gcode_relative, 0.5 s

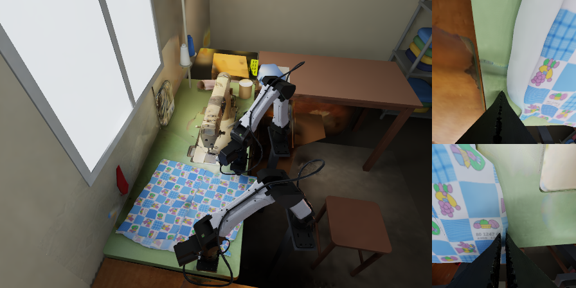R 226 -15 28, -3 1 -100, -25 -97 0, 9. L 357 383 38, -1 -1 -100, -15 -99 1, 0. Camera 337 680 964, -1 -68 -73, -100 1 0

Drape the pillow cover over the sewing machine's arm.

T1 G91 G1 X0.0 Y0.0 Z0.0 A0.0 B0.0 C0.0 S0.0
T2 G91 G1 X0.5 Y0.3 Z16.1
